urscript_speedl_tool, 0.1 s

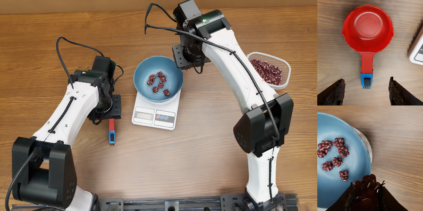R 76 739 400, -11 98 16, 96 7 26, 18. L -170 821 260, -1 100 -1, 100 1 8, 47. Camera 913, -1 94 33, 100 1 0

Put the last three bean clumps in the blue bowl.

speedl(in_tool([0.031, -0.112, 0.009, 0.01, 0.04, -0.41]), a=5) # right
rq_move(242) # right
speedl(in_tool([0.000, 0.000, 0.000, 0.00, 0.00, 0.00]), a=5) # left
rq_move(133) # left
